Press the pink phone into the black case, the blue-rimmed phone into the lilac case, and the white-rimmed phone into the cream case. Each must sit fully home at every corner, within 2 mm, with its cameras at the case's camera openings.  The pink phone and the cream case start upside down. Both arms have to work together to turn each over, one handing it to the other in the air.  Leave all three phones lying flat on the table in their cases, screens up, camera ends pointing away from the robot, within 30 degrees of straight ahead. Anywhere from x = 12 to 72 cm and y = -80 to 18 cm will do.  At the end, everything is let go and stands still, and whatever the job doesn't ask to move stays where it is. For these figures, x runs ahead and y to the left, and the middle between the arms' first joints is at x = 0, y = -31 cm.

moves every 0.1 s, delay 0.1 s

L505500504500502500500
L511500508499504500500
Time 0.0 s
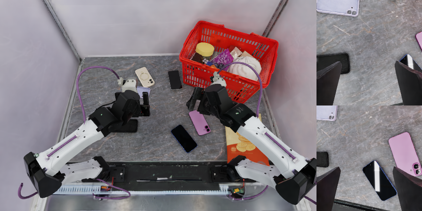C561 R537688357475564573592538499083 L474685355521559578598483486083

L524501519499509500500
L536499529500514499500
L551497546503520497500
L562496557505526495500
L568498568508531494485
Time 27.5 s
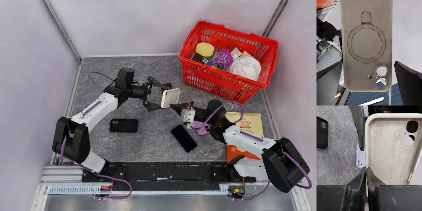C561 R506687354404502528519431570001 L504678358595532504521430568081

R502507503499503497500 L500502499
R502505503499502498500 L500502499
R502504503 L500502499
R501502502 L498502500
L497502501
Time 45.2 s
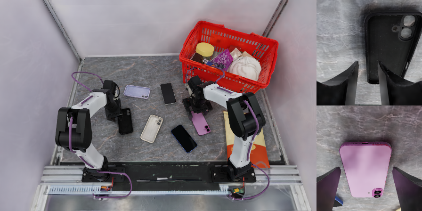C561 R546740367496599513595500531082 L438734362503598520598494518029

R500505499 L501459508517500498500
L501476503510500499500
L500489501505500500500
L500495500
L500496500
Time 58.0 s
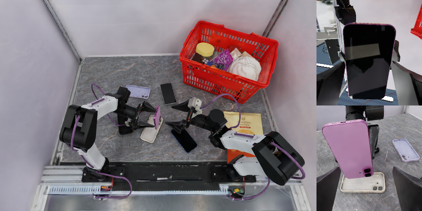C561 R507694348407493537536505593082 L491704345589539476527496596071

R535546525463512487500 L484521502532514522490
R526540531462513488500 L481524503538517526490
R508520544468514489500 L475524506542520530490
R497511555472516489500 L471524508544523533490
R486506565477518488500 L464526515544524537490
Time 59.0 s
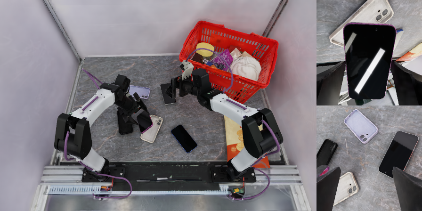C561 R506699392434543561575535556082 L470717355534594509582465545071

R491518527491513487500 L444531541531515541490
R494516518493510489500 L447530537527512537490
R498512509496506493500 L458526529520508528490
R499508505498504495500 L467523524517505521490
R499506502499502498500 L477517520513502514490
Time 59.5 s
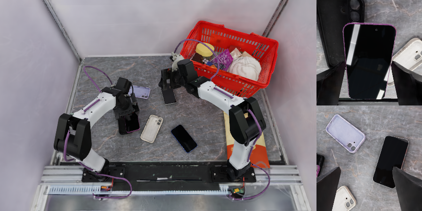C561 R504703399446554565584529545082 L456726362506596528596487526071

R497503502 L483514516510501510490
R495502502 L487508515509500508490
R495502502 L489506513508499507490
R495501502 L490505511507498506490
R496500502 L490505510506497506490
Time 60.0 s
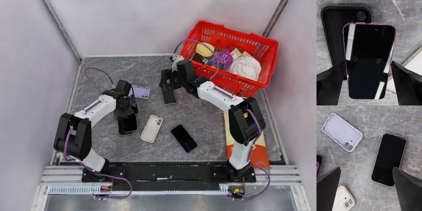C561 R504704399448556565585529543082 L454729364502595532597490521071

R498499502 L490505509506497506490
R499498502 L490504509506497506490
R500498501 L491504508505498505490
L494501507504498504490
L496499506503499503490
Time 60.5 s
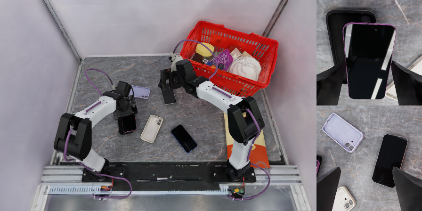C561 R503704399448556565585529544082 L452730365499594535597493522071

L498499504
hold
hold
hold
L502500499
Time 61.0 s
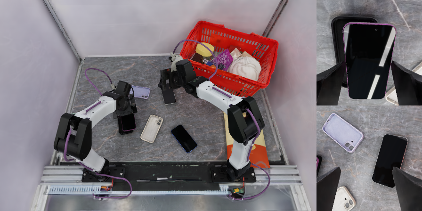C561 R503704399448556565585529544082 L451730367496592538597495523071

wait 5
L495502498
L489504498
L486508497500501499490
L482512496
L486512496
L492508499
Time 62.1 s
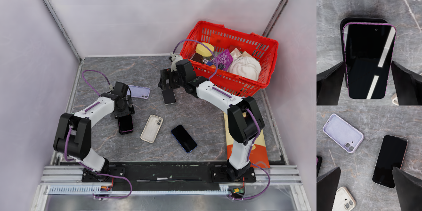C561 R503704399448556565585529544082 L446733365494593536597497524071

L498502502504501498490
L500500503504501498490
L500500502503500498490
L500499501502500498490
hold
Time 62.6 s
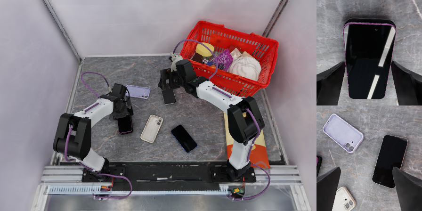C561 R503704399448556565585529544082 L445734365495593537597497523071

hold
hold
hold
hold
hold
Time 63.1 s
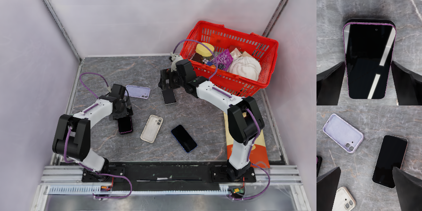C561 R503704399448556565585529544082 L445734365496592538597495523071

hold
hold
hold
L500500500500500500514
L500500500500500500512
L500500500500500500511
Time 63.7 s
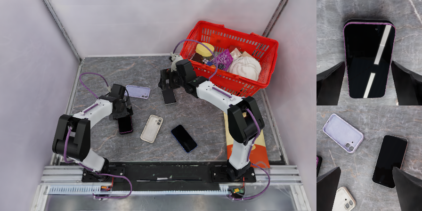C561 R503704399448556565585529544082 L445734366497592539597494523080

hold
L499502498
L499502498
L499502498
L502495495504500500500
L505488491508500499500
L505488492508500499500
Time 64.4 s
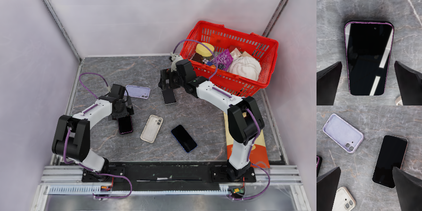C561 R503704399448556565585529544082 L445734365497592540597494523081

L505488498507500499500
L506495503504499500460
L504502502500499501460
L503503500500499501470
L503503500
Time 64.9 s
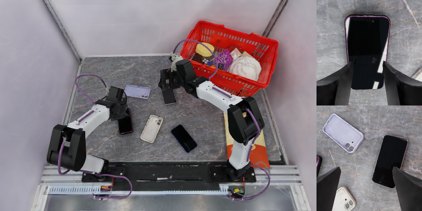C561 R503704399448556565585529544082 L446730364499589546597491521043

L502503501
L501503501
L500503500
L499510498496499501500
L499515496494500502500
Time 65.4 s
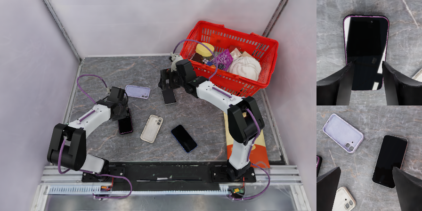C561 R503704399448556565585529544082 L446730364498589546597491522042

L498518495493500502500
L498517495493500502500
L498514495494500502500
L498514495494500502500
L499513494494500502500
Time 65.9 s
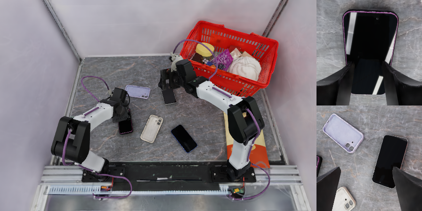C561 R503704399448556565585529544082 L446736362495592539597495523042

L498513494494500502500
L498509494495501501500
L498509494495501501500
L498509494495501501500
L498509494495501501500
L498509494496500501500
L498509494496500501500
L498509494496500501500
L498509494496501501500
L498509494496501501500
L498509494496501501500
L498509494496501501500
L498509494496500501500
L498509494496501501500
L498509494496501501500
L498509494496501501500
R494503502497501499500 L499507495496500500500
R487506503493501498500 L499504496497501500500
R481517508487505494500 L500498498500501499500
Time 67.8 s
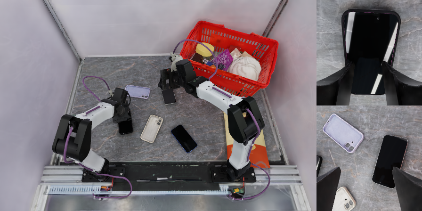C561 R503703400448556565585529543082 L446738362494593537597497523042

R477531512480509489500 L500491501503501498500
R491554511476515478500 L501478505507501497500
R511570508473520469500 L502464509512502496500
R531574502476519467500 L502451518514508496500
R542569498479517469500 L500445525513514498500
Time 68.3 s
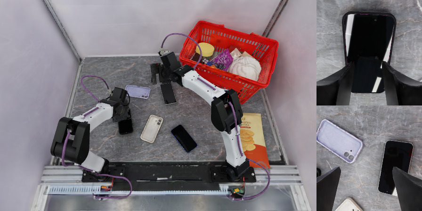C561 R495711408463571560593523530082 L446734364496590542597494523042

R543559494485512477500 L496446536507526503500
R537547498490508484500 L491450544502536507500
R528534500495505491500 L482462551497547511500
R523529502497504493500 L477477551492555514500
R517526500497503494500 L476490543491555513500
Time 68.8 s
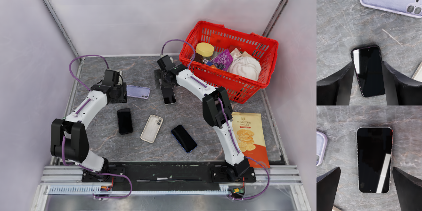C561 R505728408485584551598506517082 L443714385506585552599499489042

R510518500498501496500 L478494536493553510500
R506513501499501497500 L485495521495544506500
R506514499498501496500 L490494512497536503500
R506514498498501496500 L496494503498525500500
R507514498498501496500 L499494497498516498500
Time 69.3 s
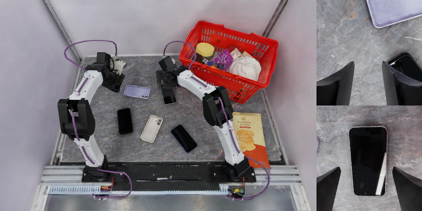C561 R506728409486584552598506517082 L436714398516589542586508449042

R506514498498500496500 L500495496498510497500
R505513498498500497500 L501494496499507497500
R504509499 L500494498499505497500
R503504499 L500494499499504497500
R501499501 L500494499499503497500
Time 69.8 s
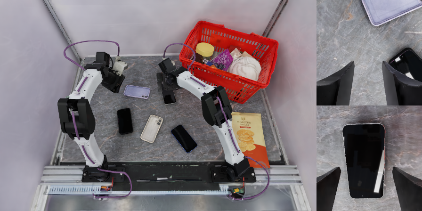C561 R507732408489586550599503516082 L436713397520590539581508442042

R500497501 L500497499500502498500
R500496502 L501500498
R499496501 L501502498
R499496501 L501502498
R499496501 L500502498
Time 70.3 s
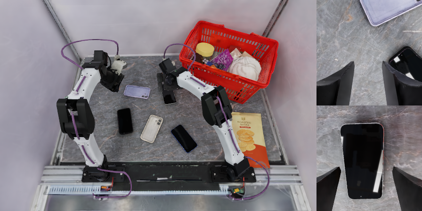C561 R508733408489586550599503516082 L436712397523589538579506439042

R499497501 L500502498
R499497500 L500502498
R499497500 L500502499
R499497501
R499497500
R499497500
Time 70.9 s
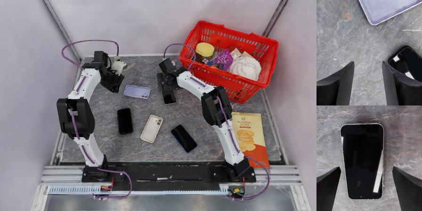C561 R508733408489586550599503516082 L436713397523590538579505439042

R499497500
R499497500 L500498501
R499497500 L500498501
R496497498500499500500 L500498501
R492497496500497500500 L500498502
R492497496 L500498502
R495497497 L499498502
R496504496498498500500 L499498501
R496511495497498499500 L499498501
R497516495496498499500
R497520494495498498500
R498526493494498497500
R498532492493498497500
R498527493494498497500
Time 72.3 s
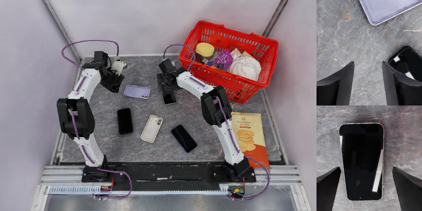C561 R508735408490587549599502517082 L435713397523590538579506440042

R497519494495498498500
R497512495497499499500
R497512495497499499500
R497512494497499499500
R497512494497499499500
R497511495497499499478
R497511495497499499478
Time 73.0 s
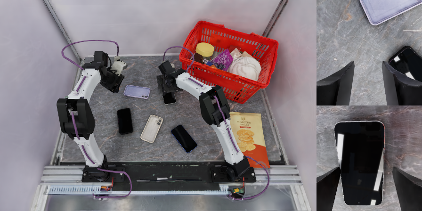C561 R508738407491588547599501517080 L435713397522590538579506440042

R499511495497499499483
R502511494497500498500
R503510494497500498500
R503510494497500498500
R503510494497500498500
R503510494497500498500
R503509494497500498500
R503509494497500498500
R503509494497500498500
R503509495497500498500
R503509495497500498500
R503509495497500498500
R503509495497500498500
R503509494497500498500
R503509495497500498500
R503509495497500498500
R503509494497500498500
R503509494497500498500
R503509494497500498522
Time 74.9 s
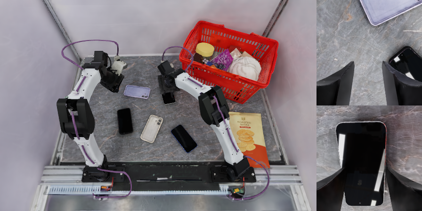C561 R507738408490587548598502518061 L435713397522590538580506440042

R503509495497500498522
R503509494497500498517
R503509494497499498500
R503509494497499498500
R503509494497500499500
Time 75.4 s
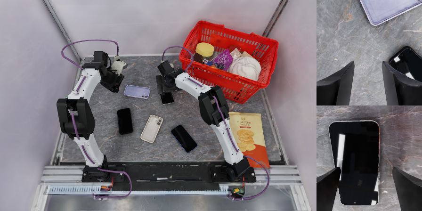C561 R507738408490587548598502518082 L435713397522590538580506440042

R503509494497499498500
R502505495498499499500
R502501495
R501491497500500501500
R500481498502499502500
R499478499503499502500
R499474499503499503500
R499474499503499503500
R499474499503500503500
R499475499503499502500
R499475499503499502500
R499475499503500503500
R499475499503500503500
R499475499503499502500
R498475502504500503500
R496476506505500503500
R495478510506500504500
R495484510506500504500
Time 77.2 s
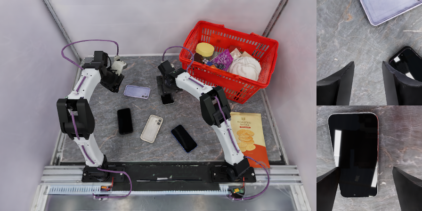C561 R508734405490588547598502518082 L435713397522590538580506440042

R496491509504500503500
R497496508503500502500
R498500506
R499500505
R499501504
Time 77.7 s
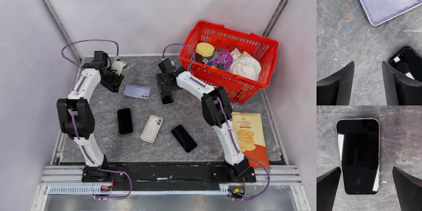C561 R507732406488586549598503518082 L435713397522590538580506440042

R500501503
R500501503
R501502502
R500502501
R501504500
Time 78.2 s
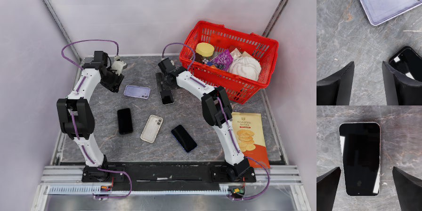C561 R506731407487585550598504519082 L435713397522590538580506440042

R501505499
R501504499
R501505499
R498505498
R495505498499499499500
R494505497
R493506496
R492509493498498498500
R492510492497498498500
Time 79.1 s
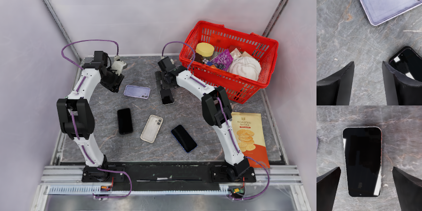C561 R505729409486584552598505519082 L435713397522590538580506440042

R494510492497498498500
R497510493497499498500
R499510493497499498500
R499509494497499498500
R500509494497499498500
R500509494497499498500
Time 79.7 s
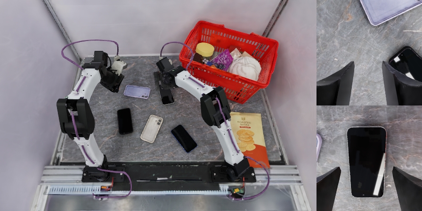C561 R503730408486585551598504520082 L435713397522590538580506440042

R499506495
R499503496
hold
hold
hold
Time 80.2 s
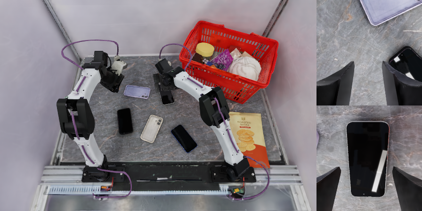C561 R503732407487586549598503521082 L435713397522590538580506440042

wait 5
R501506500500501499500
R501514498498501498500
R501518498498501498500
R502522497497500497500
R502524496497500497500
R502525496496501497500
R502520497497501497500
R501515497
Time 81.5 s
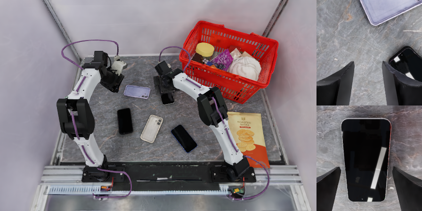C561 R504739406489588545598501521082 L435713397522590538580506440042

R500508499
R500503500
R500503500
R500503500
R500503500500501500478
R501503499500501500478
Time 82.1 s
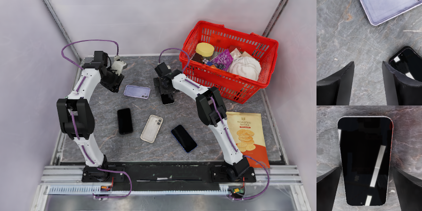C561 R504740405490589545598501521079 L435713397522590538580506440042

R501503499500500500483
R501503499500500500490
R501503499500500500489
R501503499500500500489
R501503499
R501503499
R501503499
R501503499
R501503499
R501503499
R500503499
R501503499
R501503499
R501503499
R501503499
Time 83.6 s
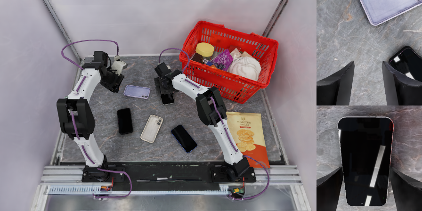C561 R504740405490589545598501521071 L435713397522590538580506440042

R501503499
R501503499
R499489500502500501490
R498475502504500503490
R496450505509500506490
R494425508513500509490
R494426508512500509490
R493429511512500509490
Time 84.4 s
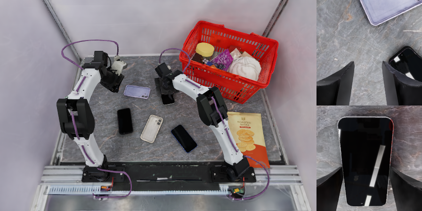C561 R504738405489588546598501521071 L435713397522590538580506440042

R494442509510500507490
R495457507508500505490
R496464507507500505490
R496463507507500505490
R498462503506500504490
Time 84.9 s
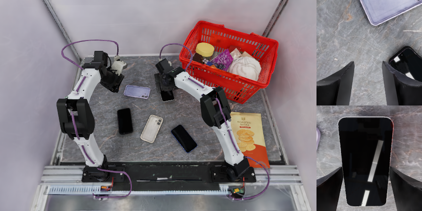C561 R503730406486585550598504521071 L435713397522590538580506440042

R500463500506500504490
R503471491503496501490
R506482483500492497490
R510496470496484491490 L503500502500504500500
R511506461493476486490 L505501505500507500500
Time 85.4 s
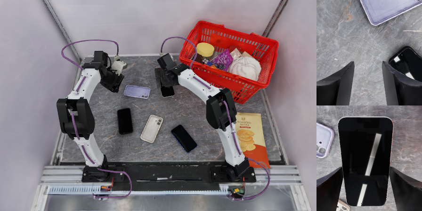C561 R504717405482581555597505523071 L435713397522590538580506440042

R510511455490464482490 L512502512501516501500
R508512453488456480490 L517505519502524501500
R506512453488449480490 L528514526502536501500
R506513452487445480490 L538523528502545501500
R504512452486442482490 L547528529504553501488
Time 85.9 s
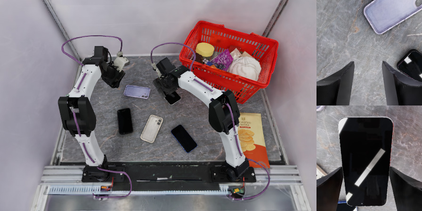C561 R506719391480590540580491560071 L438709404528588539567512427042

R504511452486440483490 L552528529506557500488
R500509453486439487490 L554528526508557498491
R496508455487439490490 L554530523509555497500
R491509456487438494490 L548535513507548496500
R488511456487438497490 L543538507504542496500
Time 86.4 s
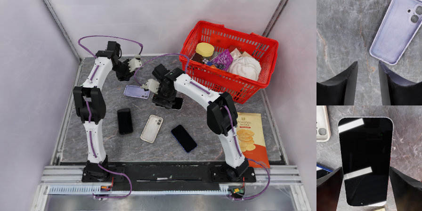C561 R506720377479597514524491597071 L454715418546585527514523404031

R486513454486438500490 L532537500501531496500
R484514453485438502490 L525534498498523496500
R483514451485438504490 L517530493496515496500
R482515449484438506490 L513525493495510497500
R482518449483441507490 L511521492495507497500
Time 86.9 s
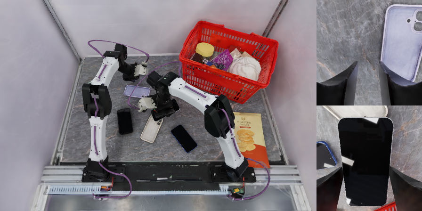C561 R499720364477597491456498590071 L462723420553583516486527405031

R482521449482444508490 L510518493495505497500
R483526454482453507490 L510518493495505497500
R485530459483460507490 L509518493495504497500
R489532467484472504490 L509518493495504497500
R491531474486480503490 L509518493495504497500
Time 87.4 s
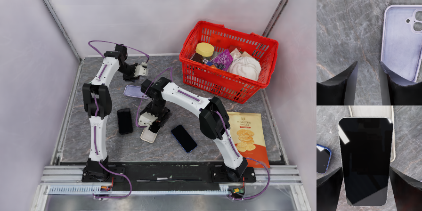C561 R491723352479593470414496550071 L462724420554583515484527405031

R495529480487488500490 L508517493495503498500
R497526483488493499490 L506512494496502498500
R499522485489496498490 L504504497
R501518485489497498490 L501498499
R501516485490498498490 L499497500
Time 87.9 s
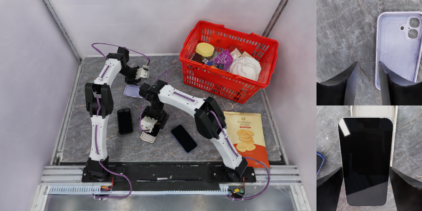C561 R488727350480592465408495539071 L465729419556582509482523404031

R501516485490498498490 L498497500
R502517485490499497490 L498498500
R502517485490499497490 L498498501
R503515486490499497490 L498498500
R503510489492499497490 L498498500
